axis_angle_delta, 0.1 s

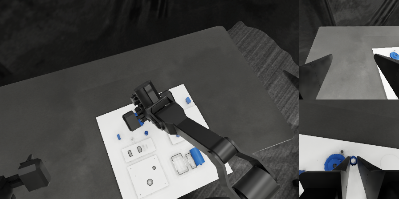R 469 -116 58, 55 12 -83, 20 -98 -1, 12. L 353 248 281, 75 -1 -66, -2 -100 0, 86. Camera 169 -34 789, 40 -14 -90, -36 -93 -1

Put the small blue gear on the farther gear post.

right position: 1.2 2.9 0.3; rotation: 0.41 -0.88 0.21 1.8; gripper: 0.0
left position: 0.0 0.0 0.0
